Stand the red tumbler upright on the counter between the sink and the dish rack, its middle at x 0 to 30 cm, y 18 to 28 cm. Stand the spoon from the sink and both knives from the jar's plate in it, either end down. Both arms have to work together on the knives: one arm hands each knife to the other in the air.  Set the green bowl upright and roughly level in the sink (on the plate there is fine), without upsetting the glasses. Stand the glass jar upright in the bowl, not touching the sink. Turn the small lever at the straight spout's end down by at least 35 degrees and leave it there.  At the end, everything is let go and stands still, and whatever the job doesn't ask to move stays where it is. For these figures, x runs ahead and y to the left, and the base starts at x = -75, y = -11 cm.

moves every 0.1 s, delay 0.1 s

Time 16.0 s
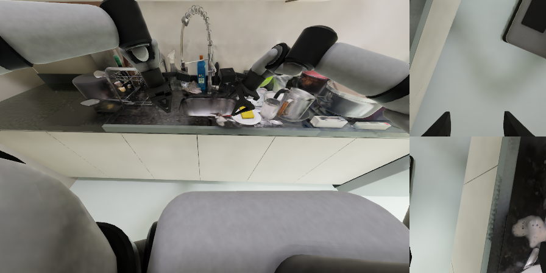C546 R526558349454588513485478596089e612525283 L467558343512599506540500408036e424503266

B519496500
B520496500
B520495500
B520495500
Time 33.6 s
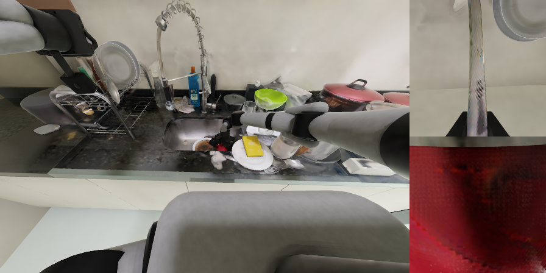C547 R529644353504596472436524573080e569548302 L424512343492527596400500491013e424503210

R487471514
R486463515
R486459514
R490457509
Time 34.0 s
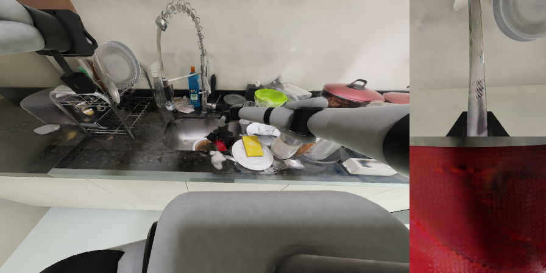C547 R525636356505595471436525572080e567545303 L424512343492527596400500491013e424503210

R492455506
R495461505e501471499
R500468505e499474499
R500480504
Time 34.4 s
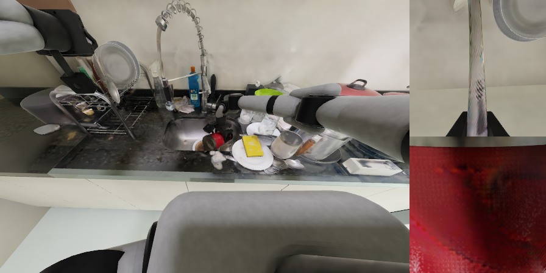C547 R521623357504596471435525572080e568538303 L424512343492527596400500491013e424503210

R500489504
R500493503
R500494503
R500494503
R500494503
R500494502
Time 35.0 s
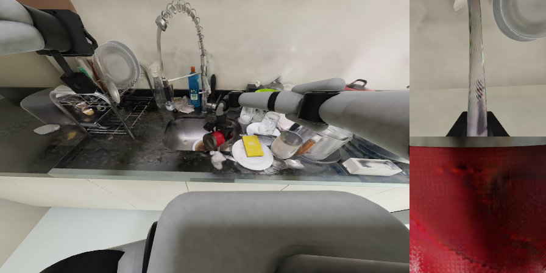C547 R522621357504596471435525572080e567535303 L424512343492527596400500491013e424503210

R500495502
R501497501
hold
hold
